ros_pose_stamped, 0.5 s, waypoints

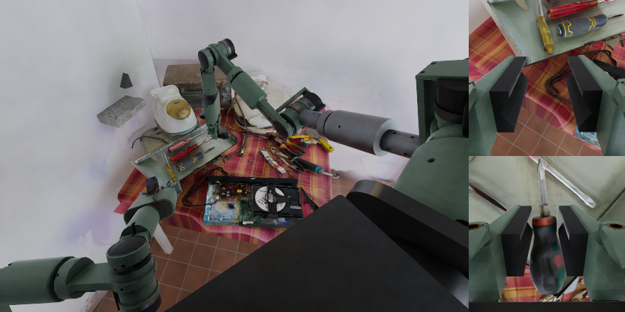R 725 -331 173, 8 -7 -99, 72 -68 10, 19. L 510 -49 264, 72 -27 -64, -26 -96 11, 29. Base. Head -32 48. Camera 95 -31 804, 57 -35 -75, -53 -85 0
right_pose: {position: {x: 0.7248, y: -0.3309, z: 0.1726}, orientation: {x: 0.917, y: 0.396, z: 0.022, w: 0.047}}
right_gripper: {position: 0.0195}
left_pose: {position: {x: 0.5099, y: -0.0492, z: 0.2640}, orientation: {x: 0.900, y: -0.094, z: 0.413, w: 0.105}}
left_gripper: {position: 0.0289}
base: {forward: 0.0000, left: 0.0000, turn_left: 0.000}
head: {pan: -0.563, tilt: 0.838}

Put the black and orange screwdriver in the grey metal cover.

right_pose: {position: {x: 0.7258, y: -0.3301, z: 0.1487}, orientation: {x: 0.917, y: 0.395, z: 0.018, w: 0.046}}
right_gripper: {position: 0.0000}
left_pose: {position: {x: 0.5098, y: -0.0492, z: 0.2640}, orientation: {x: 0.900, y: -0.094, z: 0.413, w: 0.105}}
left_gripper: {position: 0.0304}
base: {forward: 0.0000, left: 0.0000, turn_left: -0.001}
